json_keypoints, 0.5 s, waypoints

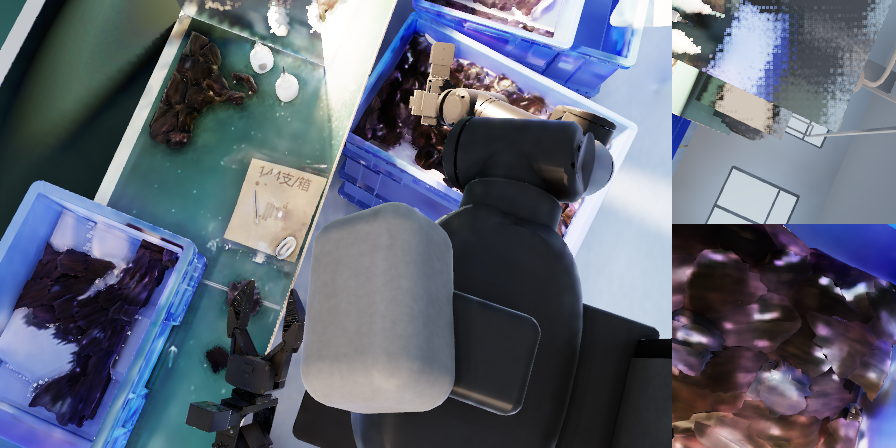R 117 -604 -199, 10 -42 -90, -98 -21 -1, 21. L 257 -26 202, 15 -97 17, -91 -7 41, 73. Camera 129 35 1084, 7 -21 -98, -94 -33 0
{"right": {"points": [105.1, -553.8, -90.8, 137.0, -600.0, -198.7, 97.2, -608.5, -199.2]}, "left": {"points": [238.8, 90.7, 182.1, 214.7, -29.5, 221.6, 299.6, -22.8, 183.4]}}

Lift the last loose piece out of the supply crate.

{"right": {"points": [105.5, -555.6, -99.1, 136.0, -602.8, -207.0, 97.2, -611.1, -207.1]}, "left": {"points": [240.1, 81.5, 181.3, 214.1, -36.9, 224.7, 299.2, -32.8, 186.4]}}
